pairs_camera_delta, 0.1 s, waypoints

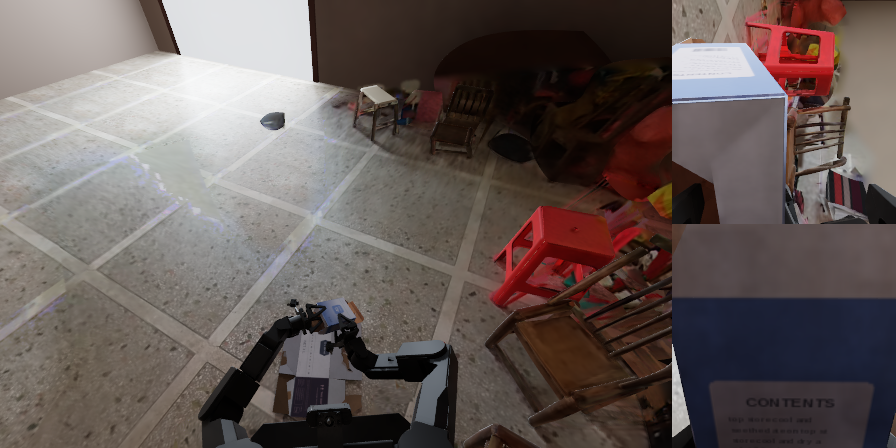R 9 399 1210, -48 -62 62, 26 -77 -58, 62. L -55 361 1178, 89 -22 40, 11 -74 -66, 79. Camera 1464, -1 -70 -71

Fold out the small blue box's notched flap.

R: position x=-2 y=+3 z=+2 rotation rx=-0.3 ry=+0.2 rz=-0.1 grip=-10 | L: position x=+3 y=-7 z=-7 rotation rx=+1.2 ry=-0.4 rz=+0.9 grip=+1
